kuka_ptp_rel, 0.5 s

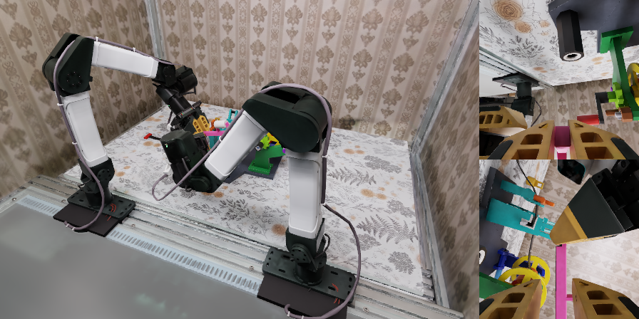R joints 85 98 41 39 68 -94, 188 51 174, 96 27 -12, 1 37 93, 22. L joints -20 91 67 -55 49 -98, 250 85 163, -13 -76 -64, 97 -23 7, 10. Camera -405 -304 598, 76 31 -58, 38 -92 0

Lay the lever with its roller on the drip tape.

R: PTP_REL {A1 0.03, A2 -0.12, A3 -0.03, A4 -0.07, A5 0.08, A6 0.00}
R: GRIP(23.0)
L: GRIP(0.0)
